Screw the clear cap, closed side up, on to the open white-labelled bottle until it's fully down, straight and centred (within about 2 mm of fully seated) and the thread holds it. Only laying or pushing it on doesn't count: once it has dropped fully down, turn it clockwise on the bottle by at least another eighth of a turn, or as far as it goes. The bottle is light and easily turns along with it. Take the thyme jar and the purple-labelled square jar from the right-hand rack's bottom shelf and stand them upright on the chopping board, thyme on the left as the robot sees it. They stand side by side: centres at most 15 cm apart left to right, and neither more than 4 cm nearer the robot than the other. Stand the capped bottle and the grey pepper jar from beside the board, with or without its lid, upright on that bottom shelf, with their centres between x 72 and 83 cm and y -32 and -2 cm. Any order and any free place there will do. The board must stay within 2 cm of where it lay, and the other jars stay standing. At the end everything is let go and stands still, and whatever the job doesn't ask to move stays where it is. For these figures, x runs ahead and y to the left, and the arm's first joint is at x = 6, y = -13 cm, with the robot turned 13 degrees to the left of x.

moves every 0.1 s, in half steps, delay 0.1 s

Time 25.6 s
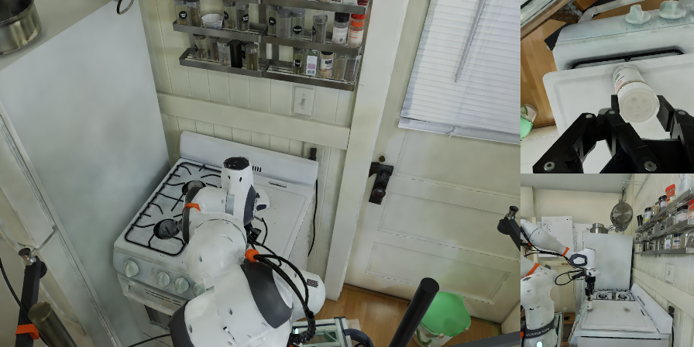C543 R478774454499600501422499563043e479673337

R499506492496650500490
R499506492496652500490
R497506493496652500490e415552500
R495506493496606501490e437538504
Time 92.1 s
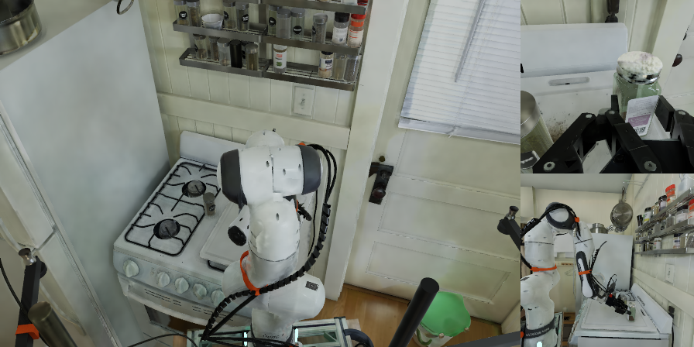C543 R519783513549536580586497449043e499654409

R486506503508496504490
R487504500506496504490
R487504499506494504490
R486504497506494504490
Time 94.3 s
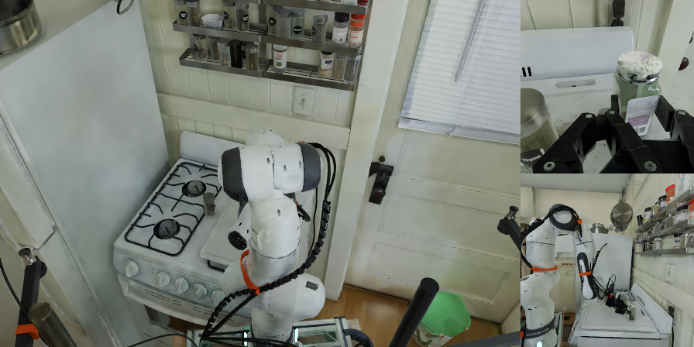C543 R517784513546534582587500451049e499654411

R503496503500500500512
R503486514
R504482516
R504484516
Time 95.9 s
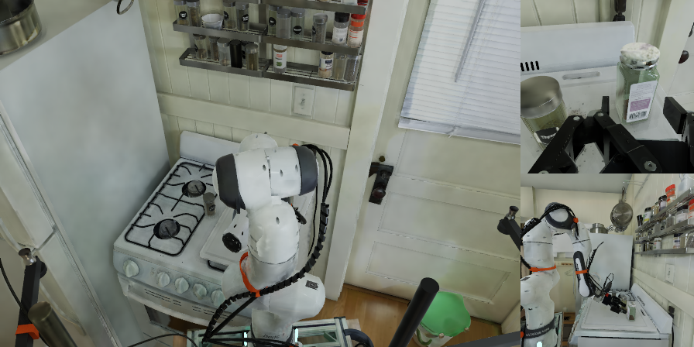C543 R510782507545535582587502451061e496653404

R426490468500508496500
R416498476500510496500
R408500483500510494500
R407504490500510494500
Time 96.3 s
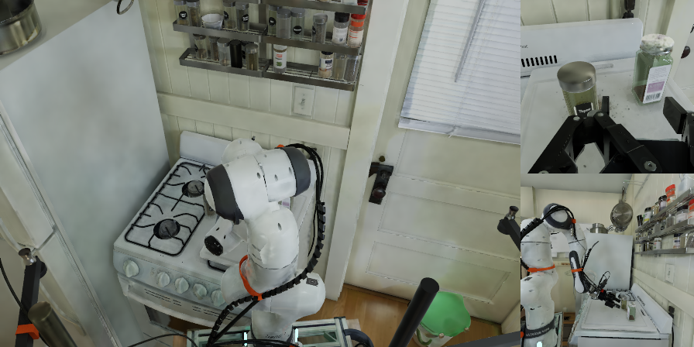C543 R498780504547535581586502449061e492653401

R404510495500512494500
R435516497498510494500
R432522495496512495500
R429524492496512495500
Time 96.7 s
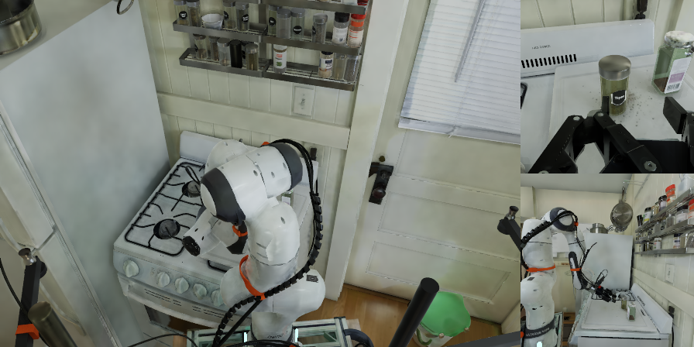C543 R485779503549534580585503447061e489653403

R414524492496514495500
R433522491496510495500
R430524490496512495500
R427526489495514493500
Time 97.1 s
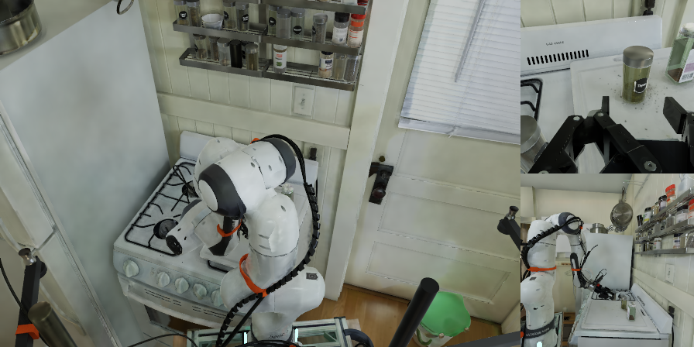C543 R474780503551534579583504445061e487655409

R414524487493514494500
R433526486493512494500
R431526485493512494500
R428528484493514494500
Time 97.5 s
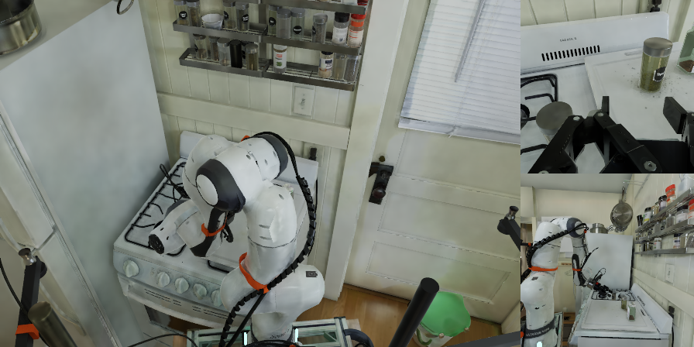C543 R463780504553533578582504443061e484658416

R414526481493514494500
R433526480493514494500
R430528479491514493500
R428530480491514493500
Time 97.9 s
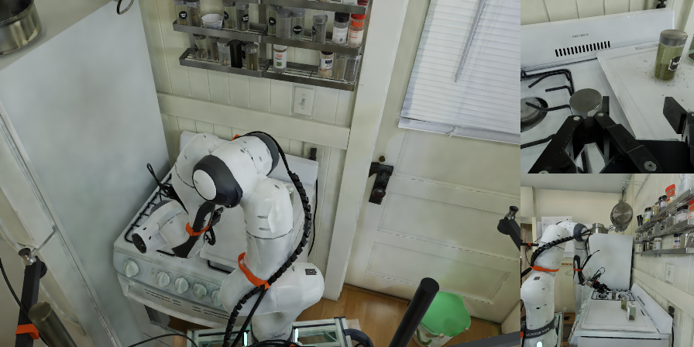C543 R451781503555533576580505440061e480662422

R418528479491516493500
R412532482493516492500
R419536483491516493500
R432540485491516493500
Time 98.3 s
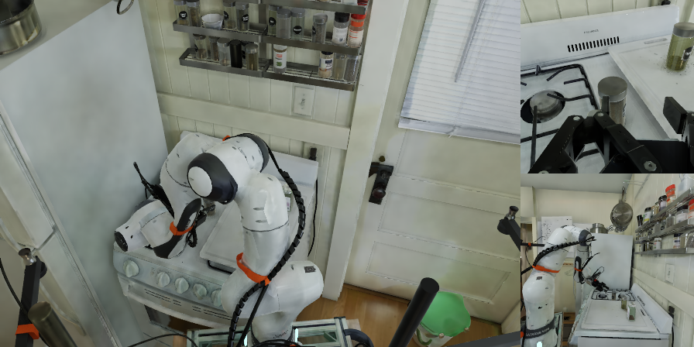C543 R438781504557533575578505438061e475667428

R449540485490516491500
R478538491490514491500e460546536
R500538496490512491500e472534528
R516534496492510490500
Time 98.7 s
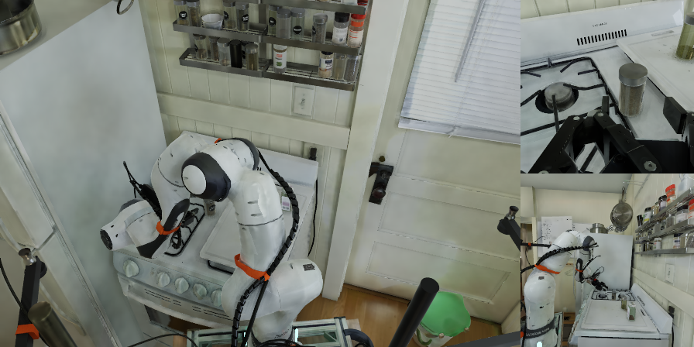C543 R432784506559534573576505436061e471672433

R519530495492510490500
R517530494493508492500
R515528494493506492500
R513530495493504492500
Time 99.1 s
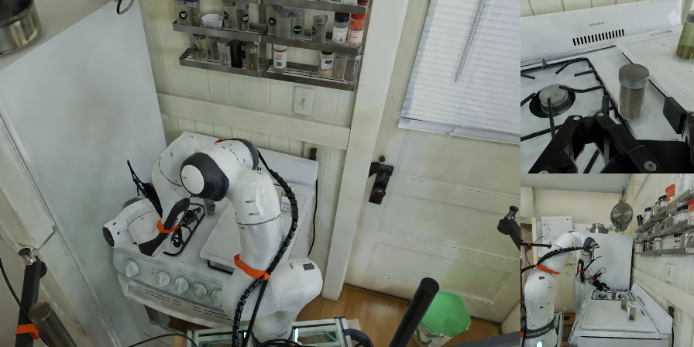C543 R434785508561534571575504434061e470673434

R511530494493504492500
R508528493493502492500
R503526490493502494500
R500524489493502494500
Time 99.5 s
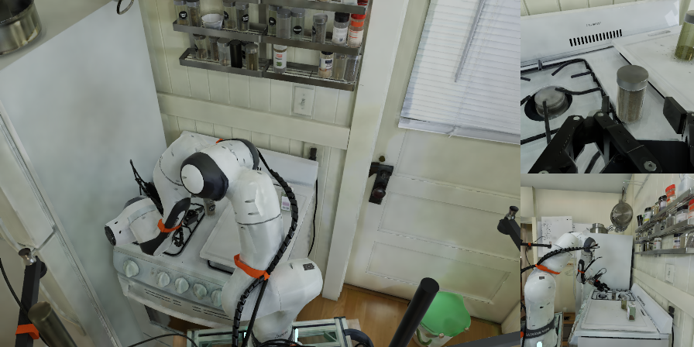C543 R436785509562534571574504433061e470674435

R500524487493502494500
R500524487493502494500
R500522487493502494500
R500514489496502495500
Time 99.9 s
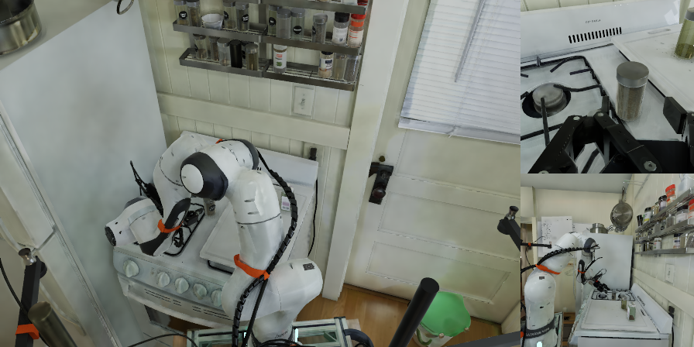C543 R435788508562535570574501433061e470675436

R502504493
R503496497
R503494497
R505494496
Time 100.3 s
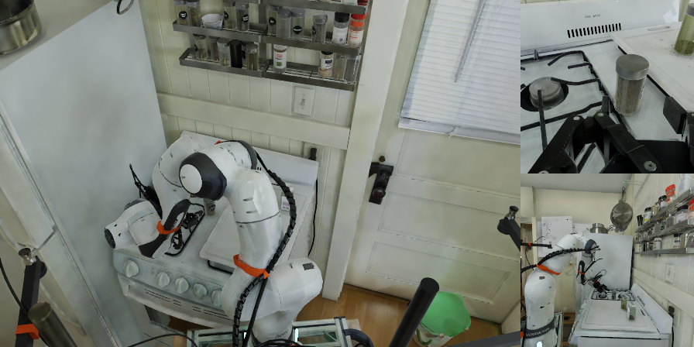C543 R435789508563534570574500433061e469676437

R505496496
R503498497
R503498497
hold
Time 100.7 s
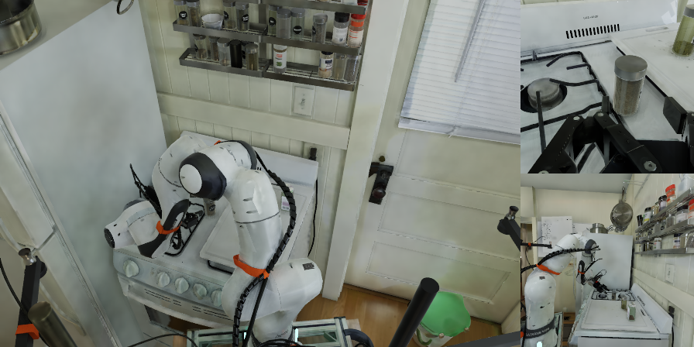C543 R435789507564534569574499432061e469676437

hold
hold
R500496500
R500496500
R500496500
R500496500
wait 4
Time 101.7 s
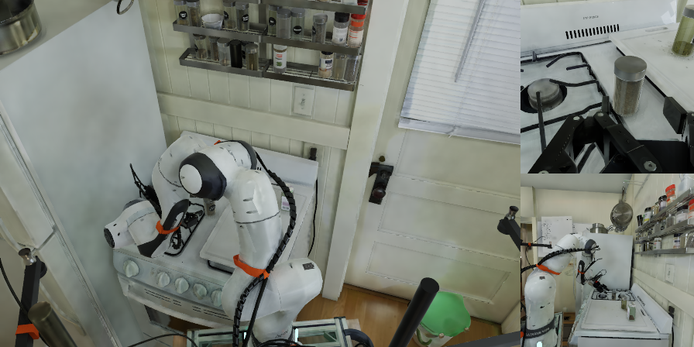C543 R435788507564534569574500432061e469676437

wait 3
R519510516
R533518532
R532518533
R531524538
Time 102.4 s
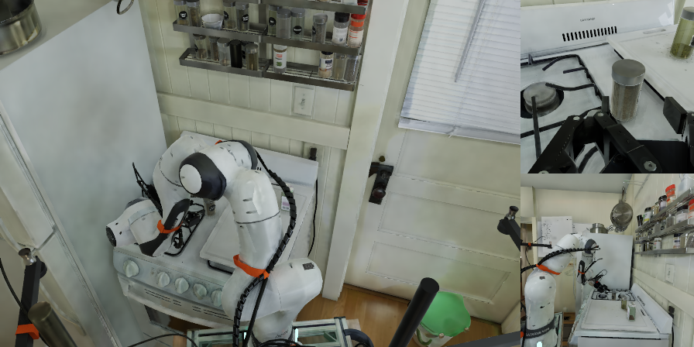C543 R439789509566533568572499430061e470676437

R525526540499494503500
R518524536499492503500
R515526535499492503500
R512526532499492503500
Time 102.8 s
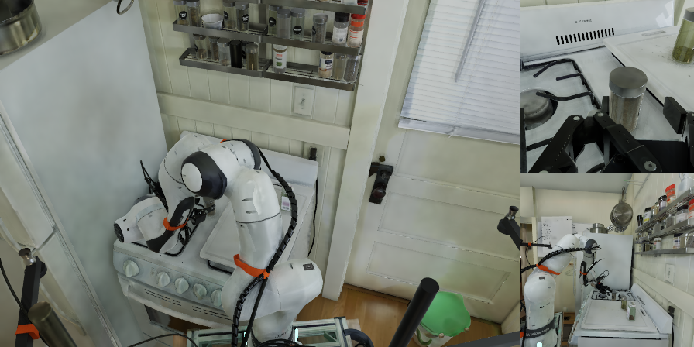C543 R443790513566533567571499430061e471676438

R511526530499492503500
R506524523499492503500
R504526522497494503500
R504526522497494503500
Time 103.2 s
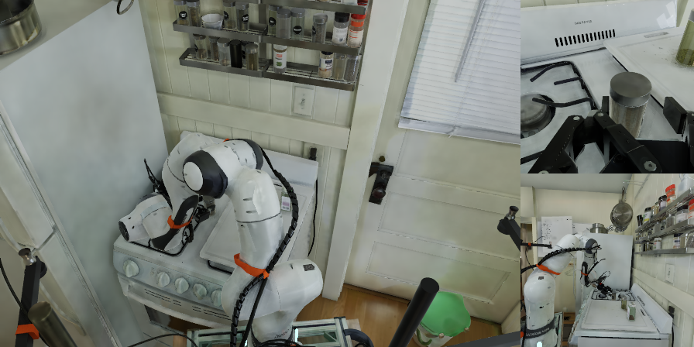C543 R446791516566533568572500430061e472676439

R505526524499492503500
R505528526499492503500
R505528524499492503500
R503528518497494503500
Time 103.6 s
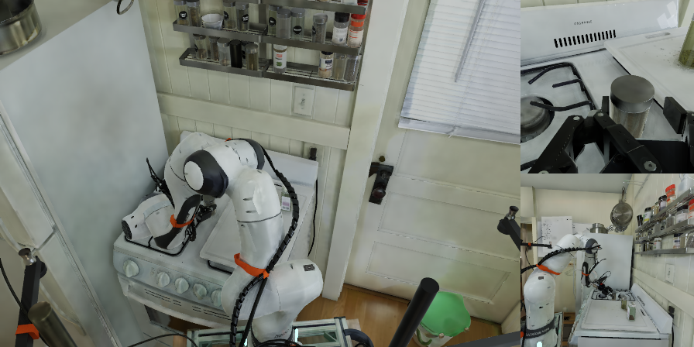C543 R447791518566533568572500430061e473676439

R497526514497494503500
R494524513497494503500
R493524511499494503500
R493522511499494503500
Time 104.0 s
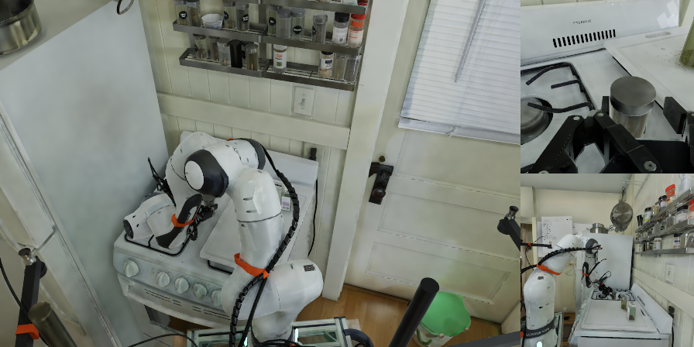C543 R448792518565533568572500431061e473677440

R495520510
R496516506
R497508503
R496502500
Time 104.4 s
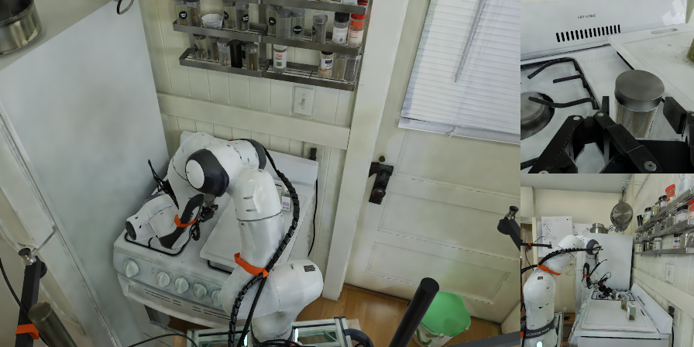C543 R448795520564534569574499432061e473678441

R494498500
R496496500
hold
hold
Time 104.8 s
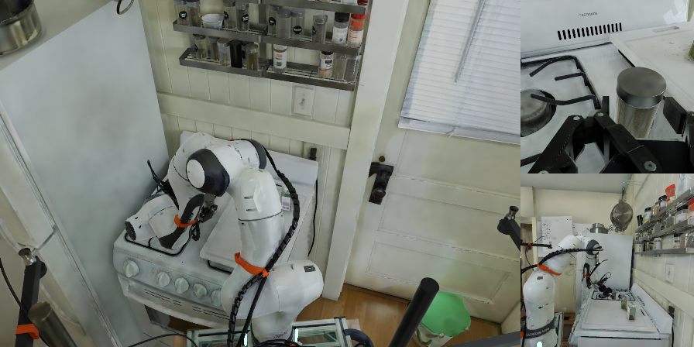C543 R447795520563535569574499433061e473678442

hold
hold
hold
hold
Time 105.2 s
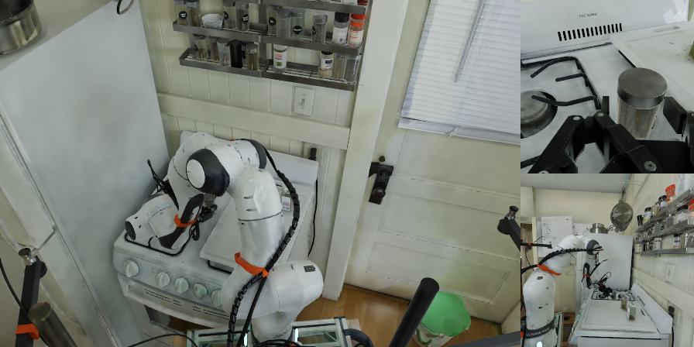C543 R447795520563534569574500433061e474678442

R502500499499500498460
R502500499499500498460
R502500499499500498460
R502500499499500498460
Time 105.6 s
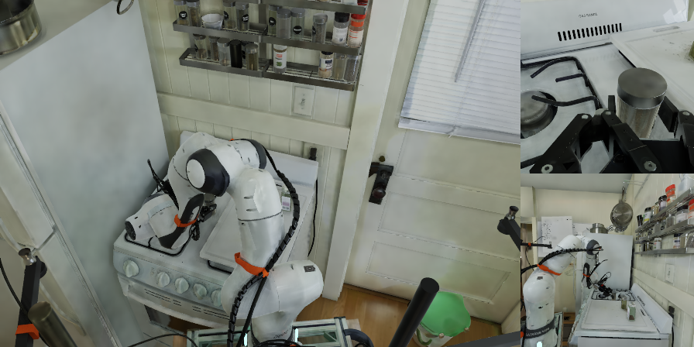C543 R447795520563534569574500432044e474678442

R502500499499500498460
R502500499499500498460
R502500499499500498460
hold
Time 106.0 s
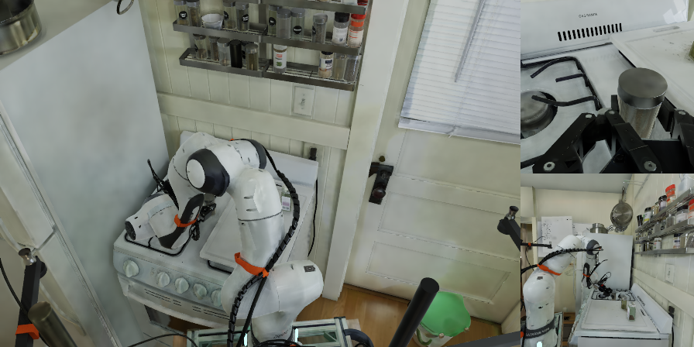C543 R447795520563534569574500432044e474677441

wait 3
R500468500
R500438500
R507394502
R515358501
R541338502500496500490
R564336500499494503490
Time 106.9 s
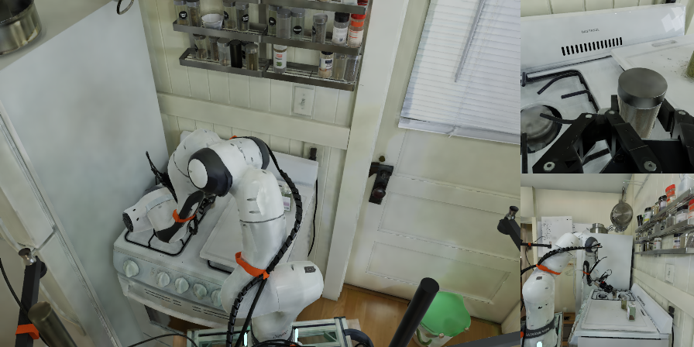C543 R447781522564533569573500432044e477671435

R585344498499490503490
R597350496498490501490
R600354495498488501490
R597358492498488501490
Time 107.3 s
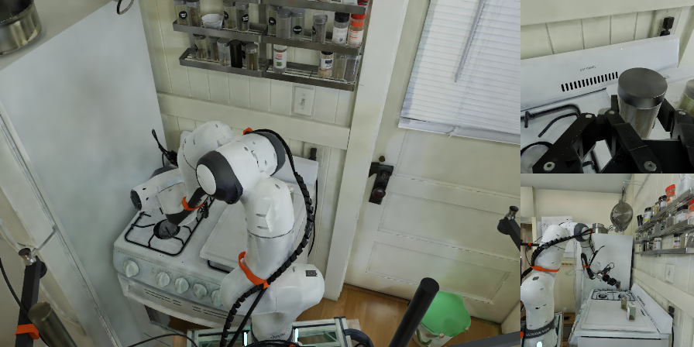C543 R459760526562534571576500434044e485659418

R597358492498488501490
R595356490500490500490
R593356491500490500490
R591358492501490502490
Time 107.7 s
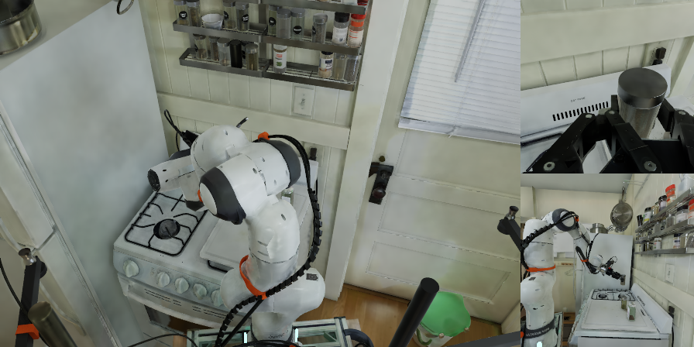C543 R473741529559534573578499438044e490653399

R589362493499488503490
R587364493499488503490
R585366494499488503490
R583366495501488502490
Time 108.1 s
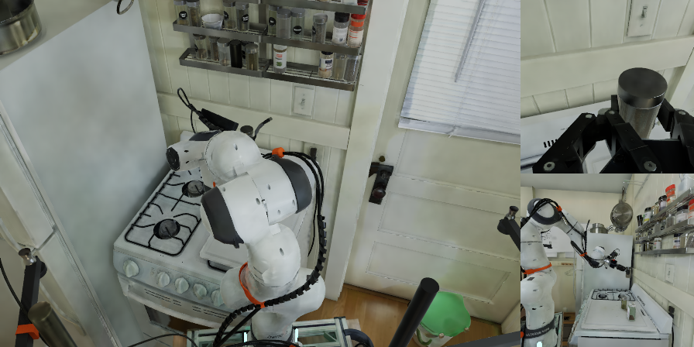C543 R487721532556534576581499441044e493652383

R580368496501488502490
R578368499499488503490
R576368504500488504490
R574364509501488504490
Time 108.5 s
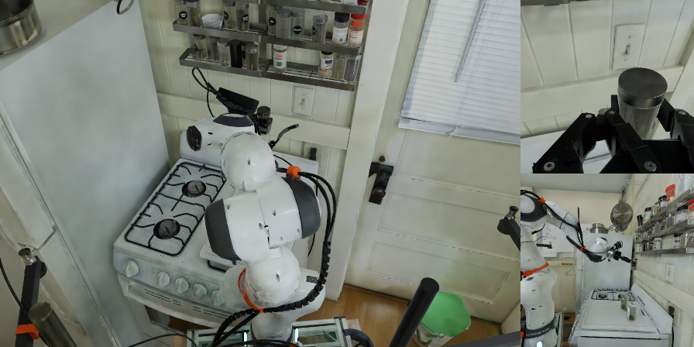C543 R501703533553535578583498444044e496653374

R573362513501488504490
R572362516501488502490
R567368520501488502490
R560372523501488502490
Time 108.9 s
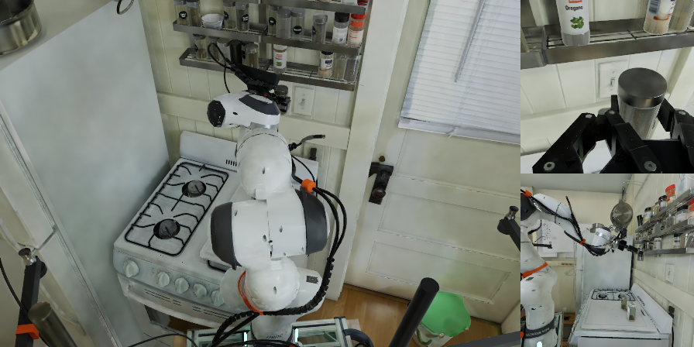C543 R514684535550535579585498447044e499653370

R543384531501488504490
R527394539501490504490
R507428536501490504490
R495458532501492502490
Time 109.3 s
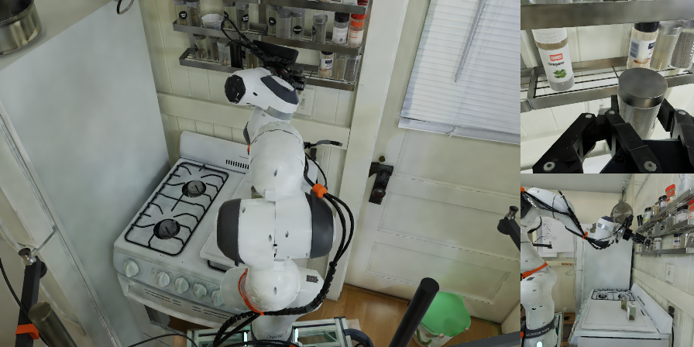C543 R522669538548535580586499449043e501653370

R488480524501494502490
R487488518501494502490
R488488513501494504490
R489484511501494504490
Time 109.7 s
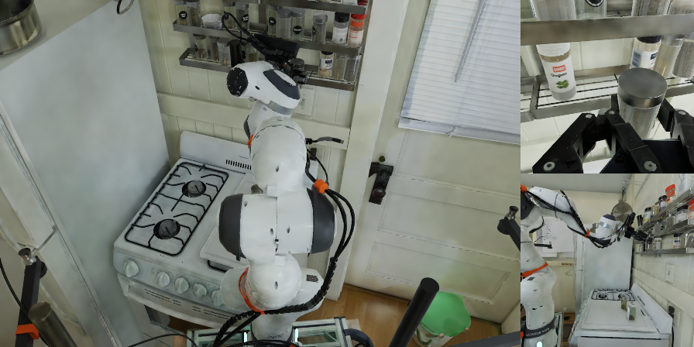C543 R522668540548535581586498450043e502653372

R490486508501494504490
R494490507
R497496503
hold
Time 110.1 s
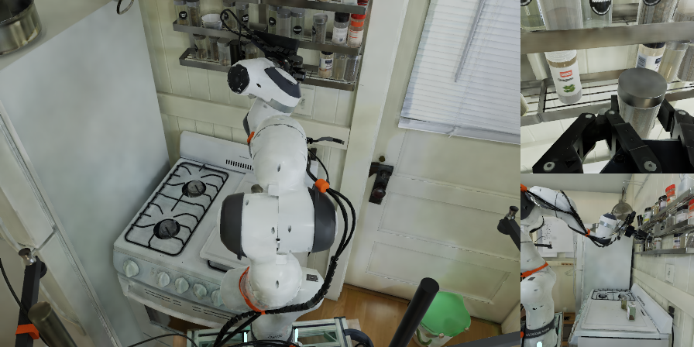C543 R521666541545535582588500452043e502652373

hold
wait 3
R507502519
R513502540
R517502558
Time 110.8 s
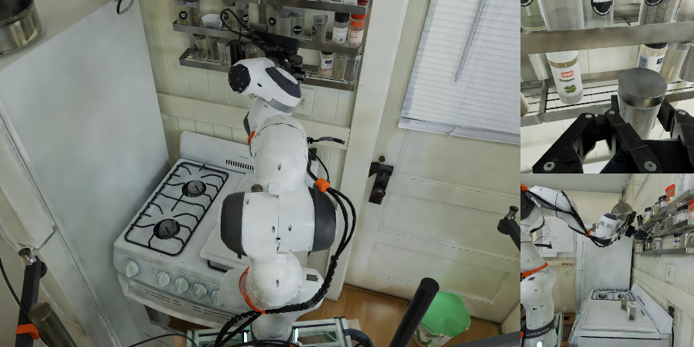C543 R521666542545535582588500452043e502652375

R521502567
R519500568
R517498564
R517494558
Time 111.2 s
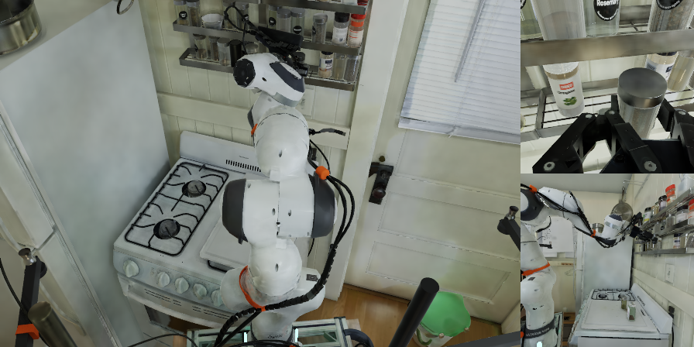C543 R524667551545536582588500452043e503651383

R516494556
R518494553
R518494553
R517496551
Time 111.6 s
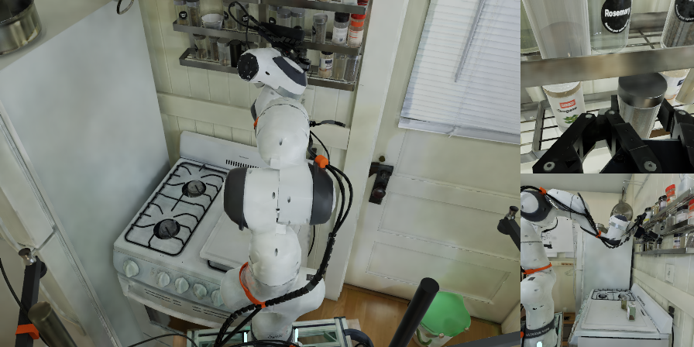C543 R526667558545536582588500452043e503651390

R516498549
R514502544
R515504539
R510502526
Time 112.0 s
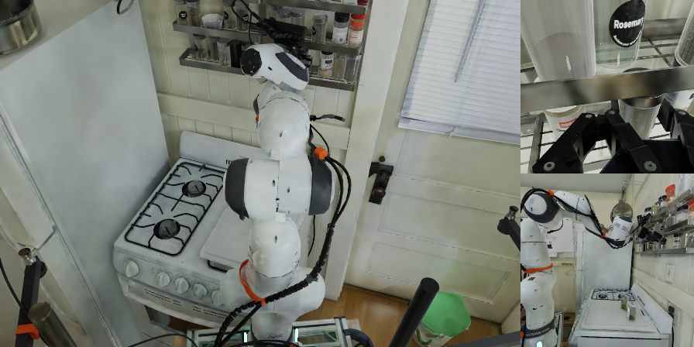C543 R528668564545536582588500452043e503651396

R508506516
R507510508
R506514504
R507516502
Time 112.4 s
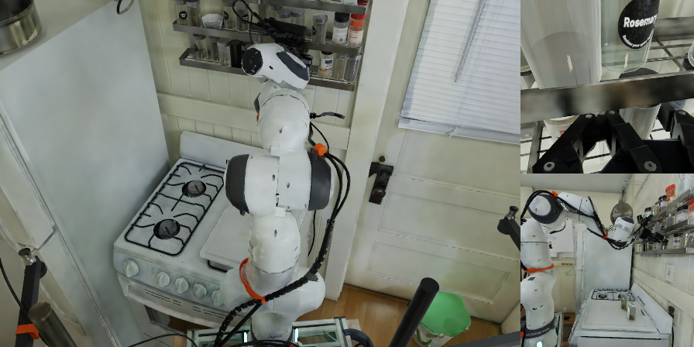C543 R528669566545536582588500452043e503652399

R506518500
R508520499
R507516497
R507512495
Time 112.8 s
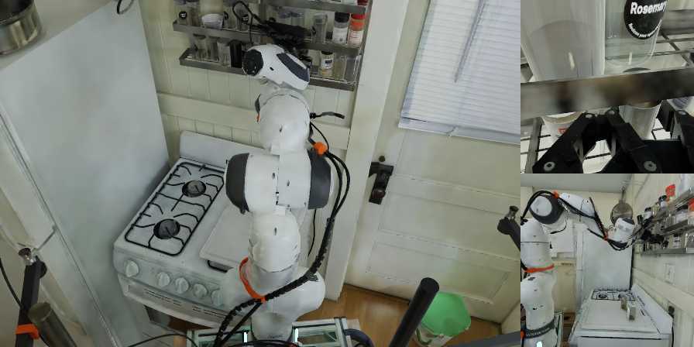C543 R528671567544537582588499453043e503652400

R506508493
R507504491504504500490
R505504492
R501504491
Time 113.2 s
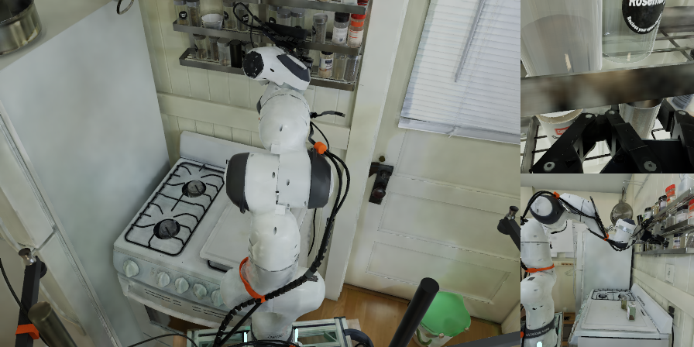C543 R529672567545535582588499452043e503652400

R499502492
R497502493
R497502493
R499502492
